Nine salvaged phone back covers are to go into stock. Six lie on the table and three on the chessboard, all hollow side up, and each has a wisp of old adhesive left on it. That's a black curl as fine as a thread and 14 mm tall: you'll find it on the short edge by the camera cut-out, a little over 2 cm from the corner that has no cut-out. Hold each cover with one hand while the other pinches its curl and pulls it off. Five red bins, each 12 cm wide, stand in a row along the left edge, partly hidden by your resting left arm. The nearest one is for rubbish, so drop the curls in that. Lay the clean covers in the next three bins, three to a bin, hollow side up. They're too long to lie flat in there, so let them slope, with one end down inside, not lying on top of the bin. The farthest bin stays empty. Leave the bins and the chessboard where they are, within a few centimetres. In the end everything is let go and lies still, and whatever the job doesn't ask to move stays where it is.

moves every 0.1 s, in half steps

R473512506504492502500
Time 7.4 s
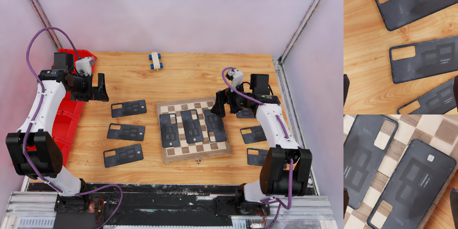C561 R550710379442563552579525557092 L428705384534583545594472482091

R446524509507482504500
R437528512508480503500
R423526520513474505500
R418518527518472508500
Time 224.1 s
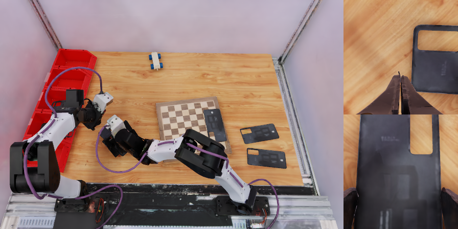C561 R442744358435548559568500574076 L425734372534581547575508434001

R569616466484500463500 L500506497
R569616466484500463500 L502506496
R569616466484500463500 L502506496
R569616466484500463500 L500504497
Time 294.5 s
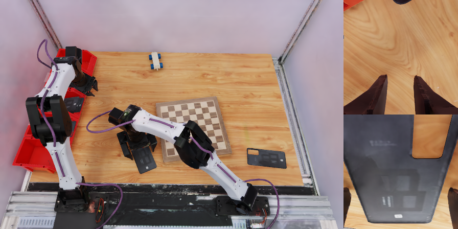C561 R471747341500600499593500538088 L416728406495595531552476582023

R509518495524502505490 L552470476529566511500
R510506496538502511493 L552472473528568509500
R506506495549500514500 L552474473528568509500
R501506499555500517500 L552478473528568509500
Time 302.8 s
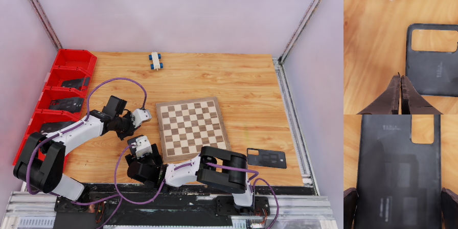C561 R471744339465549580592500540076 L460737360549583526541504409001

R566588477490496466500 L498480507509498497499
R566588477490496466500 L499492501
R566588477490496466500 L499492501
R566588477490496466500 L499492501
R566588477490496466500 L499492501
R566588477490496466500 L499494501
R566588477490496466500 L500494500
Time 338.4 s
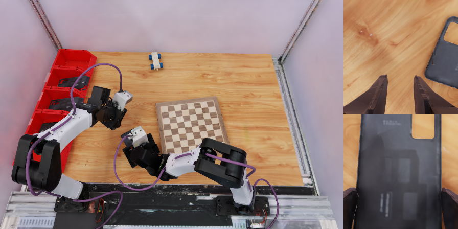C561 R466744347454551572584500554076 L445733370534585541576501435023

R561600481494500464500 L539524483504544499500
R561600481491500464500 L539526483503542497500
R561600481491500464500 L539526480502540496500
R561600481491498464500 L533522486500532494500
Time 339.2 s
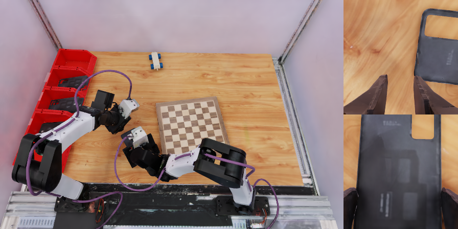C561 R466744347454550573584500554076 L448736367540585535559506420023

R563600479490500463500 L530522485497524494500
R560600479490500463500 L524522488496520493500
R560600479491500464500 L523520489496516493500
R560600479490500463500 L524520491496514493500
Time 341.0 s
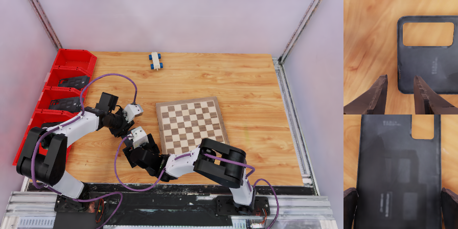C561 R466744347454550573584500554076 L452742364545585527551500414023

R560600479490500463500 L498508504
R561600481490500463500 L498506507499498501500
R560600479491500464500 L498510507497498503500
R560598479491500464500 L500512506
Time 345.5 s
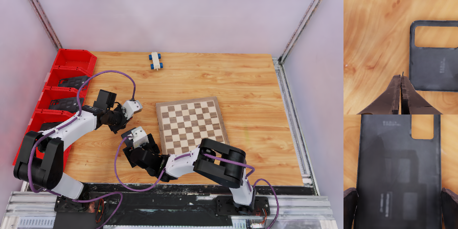C561 R466744347454550574585499553076 L452736368545583533552505415001

R560600477488498464500 L501494501
R559600478488498464500
R560602477488498464500
R560602477488498464500
R544576483491498473500 L493496496500494500499
R529550490494500481500 L481492491500490500499
R516528493496500490500 L472490488499484499499
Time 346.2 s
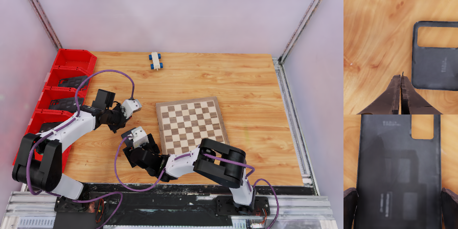C561 R466744347454550574585499553076 L451734368546581536553507416001

R509514497497500494514 L448488477496472498499
R501502499500500500500 L431490461492462500499
R500500500500500500496 L436504455487466501499
R494492503501500504500 L430504451484462504499
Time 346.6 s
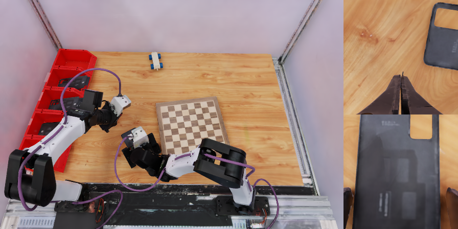C561 R467744347455550574585499553081 L443727367543579544564508424001

R490484504503500506500 L424506451483458502499
R489484505504500507508 L431516452481460504499
R483474508505502511516 L425512449481458504499
R478462512507502516515 L425508449481456504499
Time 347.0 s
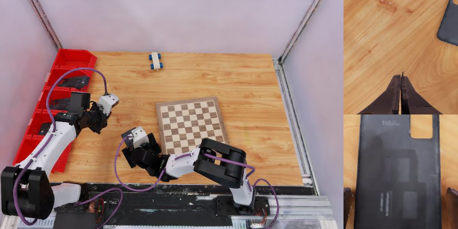C561 R467744347455550574585499553088 L434723363536579550577505436001

R477460511507502516507 L435514451481462504499
R487434515507502516500 L427512448481458504499
R495408521507502516500 L425510447480458502499
R498408521507502516500 L435516451480462502499
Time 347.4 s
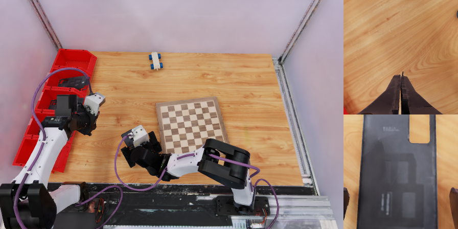C561 R467738348454548574585500553091 L423720359527580554587504451001

R519418532507502513500 L437516453483462502499
R540444540503500509500 L446512457484466501499
R561462545 L441508457484464501499
R554478532 L450512464484470501499
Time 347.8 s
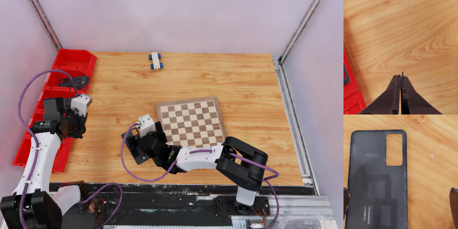C561 R474728354454545577586503550091 L415718355519581556594502466001

R554488529 L452512466484470501499
R554494529501494501500 L449508469487470501499
R570498533501494501500 L437500468490464501499
R554492532501496504500 L450498476491470503499
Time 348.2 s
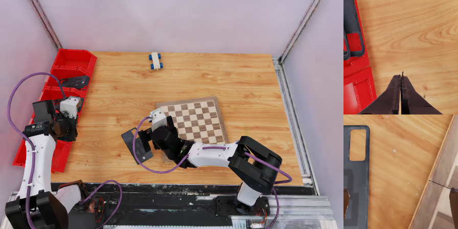C561 R485728359456547576587501550091 L407718351512583555598500479001

R547480533504494507500 L451498477493472501499
R544478533504492507500 L449504474490472501499
R560484537504492507500 L437506468490466501499
R550486533504494507500 L451504474492472500499
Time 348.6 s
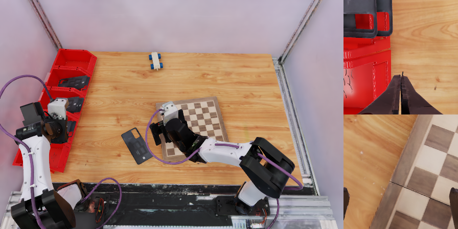C561 R495725365456547576587502549091 L399717347504583555600500494001

R543486528504492507500 L446506471492470500499
R537484525504490507500 L433506467492466500499
R529488522504490507500 L436508470492468500499
R528488521504494507500 L432510468490466498499
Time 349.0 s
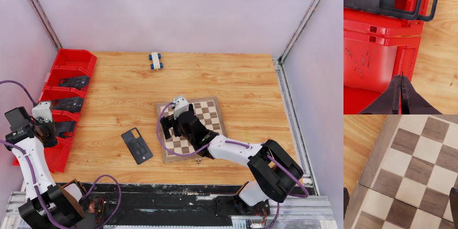C561 R504723370456546577587503549091 L390716343494584554599499511001

R516492515504492504500 L432514468490468498499
R507498504503492503500 L440518471489472497499
R500498503503492503500 L439534470492472497499
R499500501503494503500 L444546475492476497499
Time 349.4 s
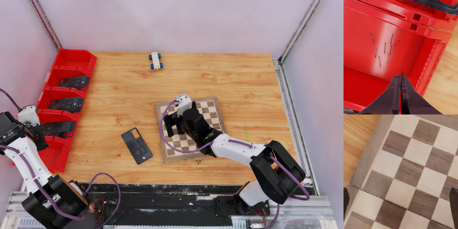C561 R505723371454546576586503550091 L381717339487585551596499527001

R497500500503496506500 L443554477493476498499
R497500500503496506500 L455554482493482498499
R497500500503498506500 L474560486493490498499
R496494504504498504500 L482558492494496500499
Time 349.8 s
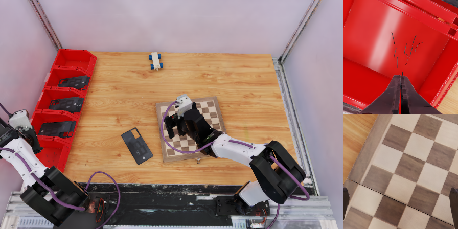C561 R506724370453547575586503551091 L374721337482585549593499536001

R493488507505498506500 L485560492493498498499
R493488507505498506500 L488560493493498498499
R496492504 L490554493494498497499
L493546493
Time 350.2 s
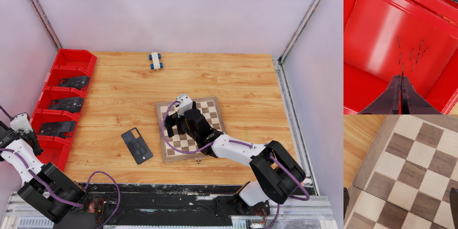C561 R505722371451544575585505552091 L372726336481586548593499538001

L496542493
L497544494
R501504499 L502548493494500497499
R501504499 L502548493494500497499
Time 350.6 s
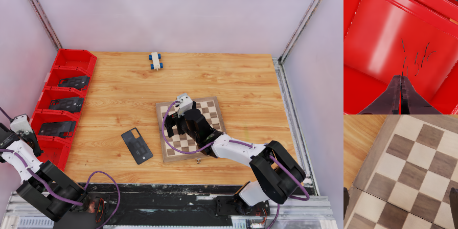C561 R505722371451544576585505552091 L371728336481585548592500538001

L502540493494500497527
L502534493494500497527
L503530494493500496523
L506530492493500496500
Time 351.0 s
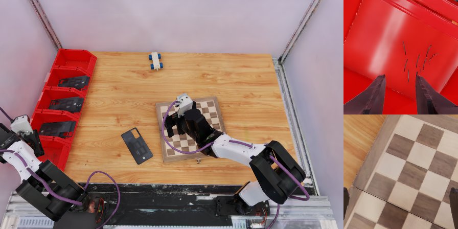C561 R505722371451544575585505552091 L371729336480585549593500538027

L506532492493500496500
L506530492493500496500
L506526492493500496500
L503516494
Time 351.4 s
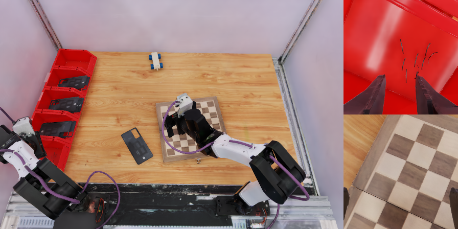C561 R505722371451544575585505552091 L372733336482587547593498538027

L500506497
L497502497
L499502496
L499500496
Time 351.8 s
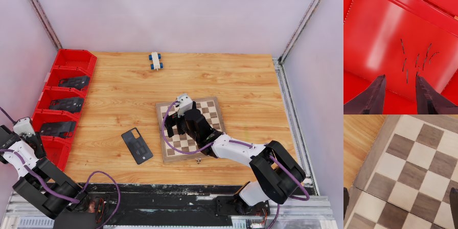C561 R505722371451544575585505552091 L372733335482587546593499538027

hold
hold
hold
hold
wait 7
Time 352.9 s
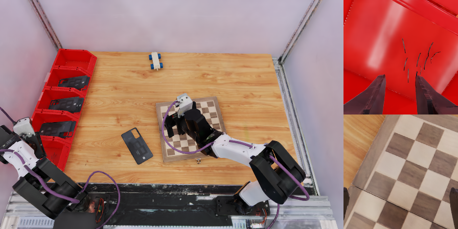C561 R505723371451544575585504552091 L372733335482587546592499538027

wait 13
L500500508
L500500514
L499500520
L499500523
L498498527
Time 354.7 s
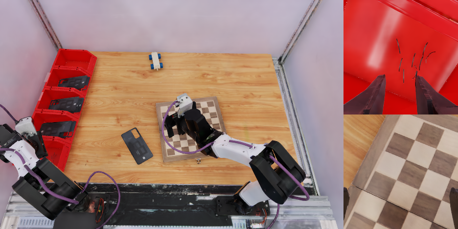C561 R505723371451544575585504552092 L373733336483587546593499536027

L492498524
L489496521504496502540
L485494519504496502540
L485492519506496503540
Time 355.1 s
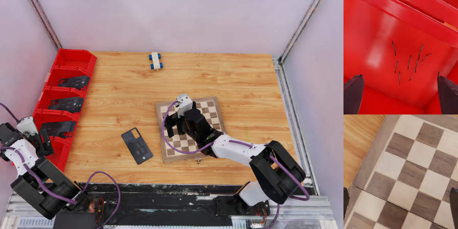C561 R505723371451544575585504552092 L374734337484588545593499536067

L487492518504496502527
L487492518503496503523
L488494514503496503511
L493496510
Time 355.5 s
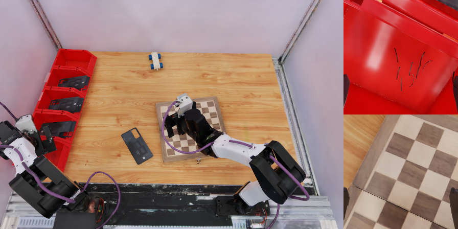C561 R505723371451544575585504552092 L372733339482587546593499538091

L496498504
hold
hold
hold
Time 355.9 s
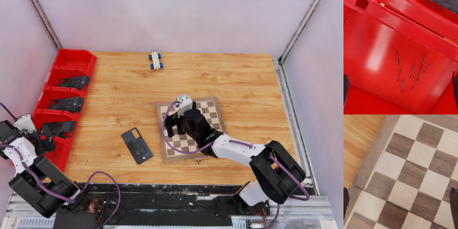C561 R505723371451544575585504552092 L372733339482587546592499539091

hold
hold
L504504496497510500460
L509506495493516501460
L516512491487532501470
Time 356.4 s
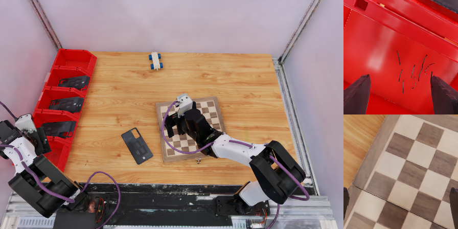C561 R505723371451544575585504552092 L372733339482587546593500536052

L522516485480544502500
L528520480475552499500
L532524476472556499500
L531528474475552499500
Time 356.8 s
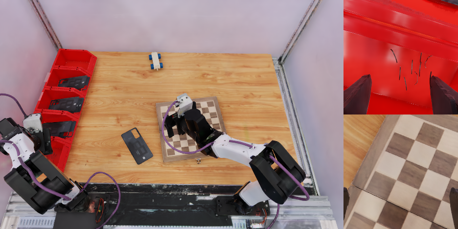C561 R505723371451544575585504552092 L374735338490591541599504516051

L528532474477548499500
L521540475480536499500
L519550477485526498500
L518552478489516497500
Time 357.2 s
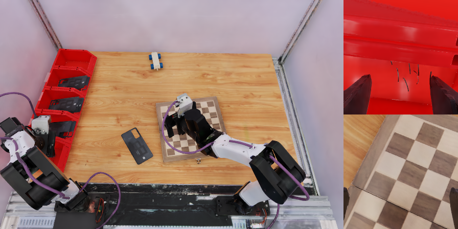C561 R505723371451544575585504552092 L375739337495593535600505500051

L518552478492512497500
L513538482494508497500
L512526486496506498500
L512520486496506498515
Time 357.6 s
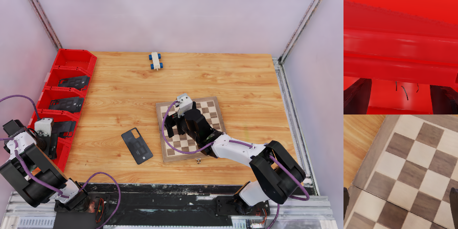C561 R505723371451544575585504552092 L375743337495594535600506498053

L515518484494504497515
L518520481493504496511
L519520479493504496500
L518516481493504496500
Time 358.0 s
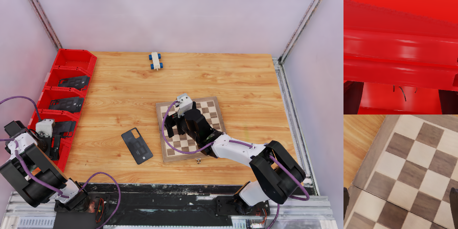C561 R505723371451544575585504552092 L376744336496594534600505497066

L512510489496504496500
L506502495
L504486496502502496500
L504470496507500493500
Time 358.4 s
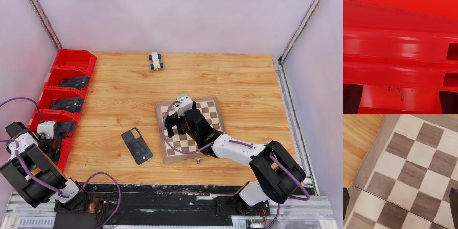C561 R505723371451544575585504552092 L377745335497595532600504495066

L503450497510500490500
L498432504517498489500
L494428511520498492500
L498438513517500492500
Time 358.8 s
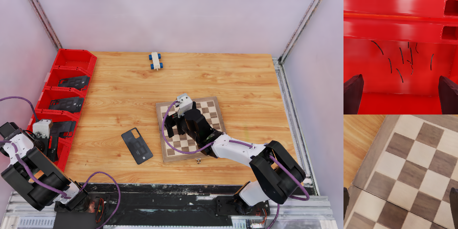C561 R505723371451544575585504552092 L376739334500593536600502496066

L505458509513502493500
L505470509510500493500
L501474507510500496500
L495474510510498499500
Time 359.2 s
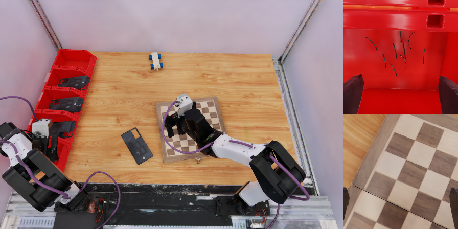C561 R505723371451544575585504552092 L378738334503593536600499494066

L494474511510498499500
L493474512510498499500
L493478512508498500500
L497486508506498500500
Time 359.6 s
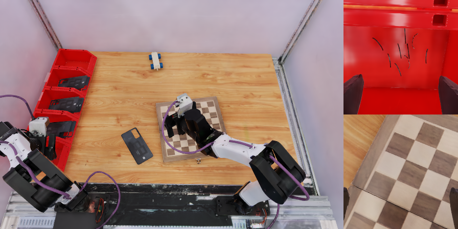C561 R505723371451544575585504552092 L377735335503592540600499495066

L503496503
hold
hold
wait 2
L504478499
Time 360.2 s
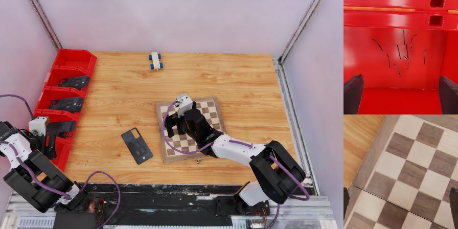C561 R505723371451544575585504552092 L377734335503591540600499495066

L510456499
L537420498503496500500
L564396498504492499500
L592420496503486494526
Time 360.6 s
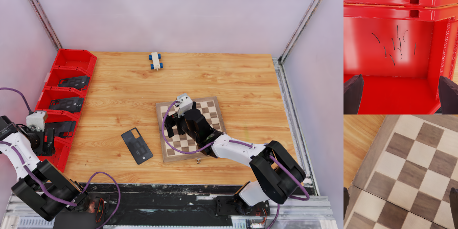C561 R505723371451544575585504552092 L381722337501589545600502495069

L604454491502482490526
L604490485498474486519
L573510481493476487500
L570524481492472488500
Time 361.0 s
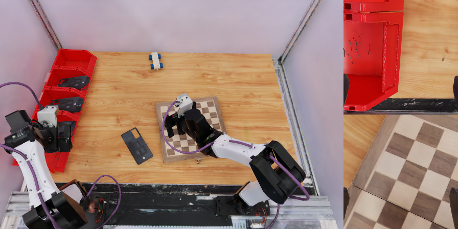C561 R505723371451544575585504552092 L397715337502586550600498500091

L567528484495470491500
L582532489496470493500
L557524493499472496500
L550524500503466497500
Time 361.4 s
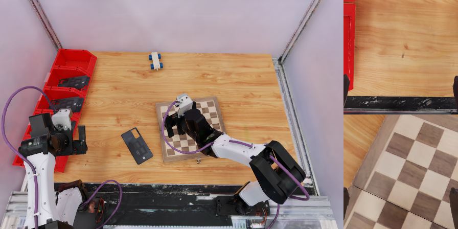C561 R505723371451544575585504552092 L410716335504586551600492505091

L549530506503462497500
L565534508504464499500
L546526511507466502500
L540524517510460502500
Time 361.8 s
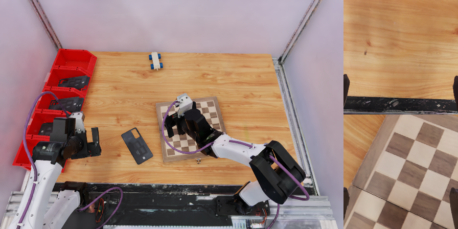C561 R505723371451544575585504552092 L423720334505586551599488510091

L543528520513456502500
L560532520513458502500
L542526521513462502500
L539524527515456502500
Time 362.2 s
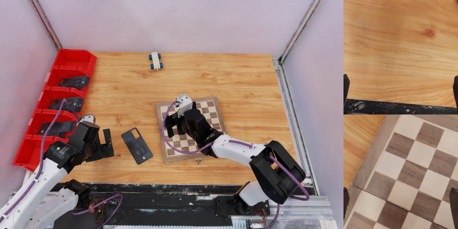C561 R505723371451544575585504552092 L434722333503585553597485518091

L543526528515456502500
L564530525518460502500
L549526526518466502500
L547522530523462501500
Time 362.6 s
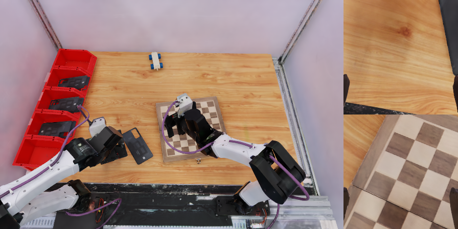C561 R505723371451544575585504552092 L444727333497585552595486528091

L553516533524460499500
L570516531526462498500
L558508530526468498500
L561510536526468498500
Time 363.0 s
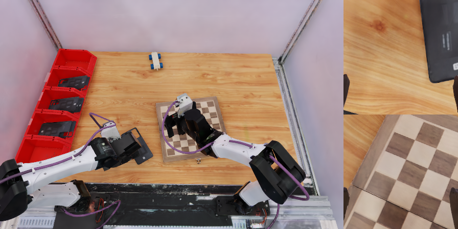C561 R505723371451544575585504552092 L454732333490584554591486538091

L562510535526470498500
L571516535524474502500
L558518530523478504500
L540520528518482508500
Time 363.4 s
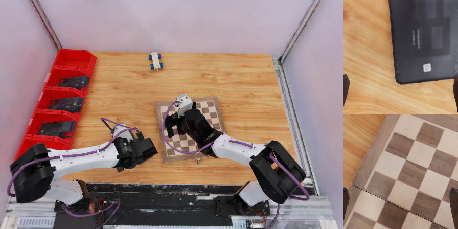C561 R505723371451544575585504552092 L465736334485582554587486546091

L529518528515486510500
L523520528512490513500
L515522522509494516500
L509518519511496515500
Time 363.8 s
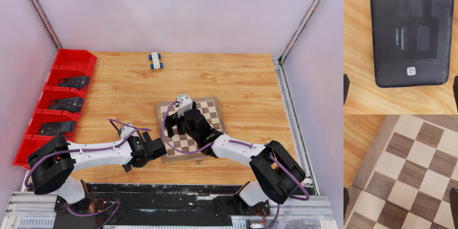C561 R505723371451544575585504552092 L469740336480583553585488551091

L505512517512498513500
L501512516511498515500
L498512515509500516500
L498514515508500517500
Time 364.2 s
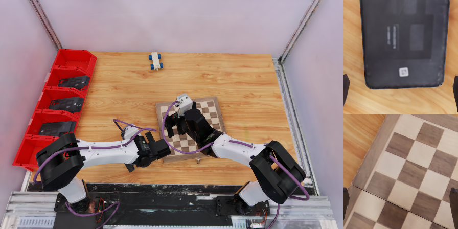C561 R505723371451544575585504552092 L472742336478583552585490552091

L497516514506500519500
L493512512508500517500
L488506511509502516500
L484502509509502513500
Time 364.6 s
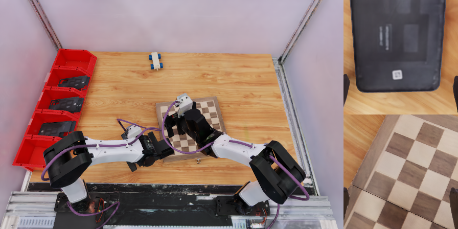C561 R505723371451544575585504552092 L473744337476583551585493552091

L484500509511502512500
L484500509511502512500
L484500509511502512500
L486500508509502513500
L486500508508500512500
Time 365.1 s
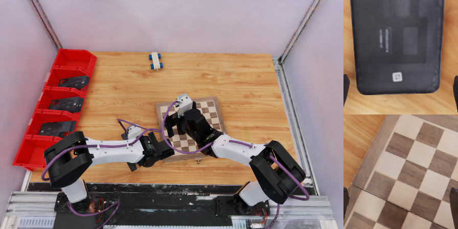C561 R505723371451544575585504552092 L472743338474581553586493551091

L487502507505500509500
L493498504
L497498503
hold
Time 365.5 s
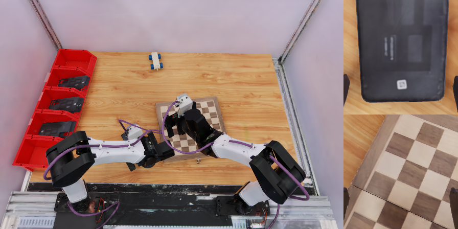C561 R505723371451544575585504552092 L471744338472579555586495551091

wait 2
L504506499499500501500
L507512499497502503500
L507514499496502504500
L507516499496502504500
